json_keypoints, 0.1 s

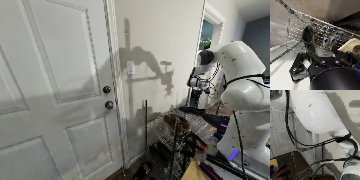R 340 -533 79, 0 -3 -100, -22 98 -3, 87. Camera 55 600 525, 79 -54 -27, -57 -82 -4
{"arm": {"points": [340.4, -529.9, 198.7, 352.2, -585.4, 80.2, 328.8, -480.7, 77.4]}}

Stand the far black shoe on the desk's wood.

{"arm": {"points": [394.5, -590.2, 170.3, 409.2, -641.5, 50.0, 377.8, -538.6, 50.5]}}
